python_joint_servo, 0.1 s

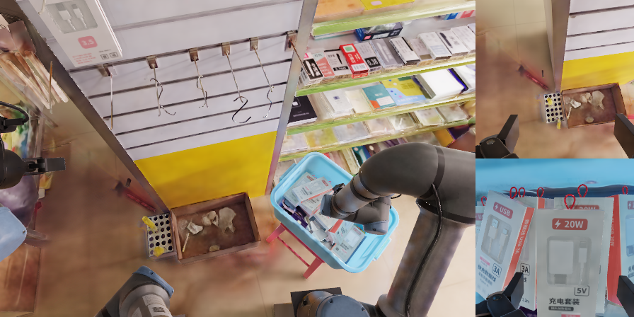R joints -109 -137 -129 2 100 34, 413 -529 675, 15 14 -98, -78 -59 -20, 88. L joints -44 -55 -110 -84 70 41, 380 369 1278, 48 0 -88, 1 -100 1, 88. Camera 55 -48 1869, 46 -4 -89, -9 -100 0
right.servo_j([-1.899, -2.396, -2.245, 0.027, 1.749, 0.591])
right.gripper.move(0.088)
left.servo_j([-0.775, -0.951, -1.924, -1.466, 1.220, 0.708])
left.gripper.move(0.088)

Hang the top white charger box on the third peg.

right.servo_j([-1.897, -2.409, -2.242, 0.037, 1.749, 0.594])
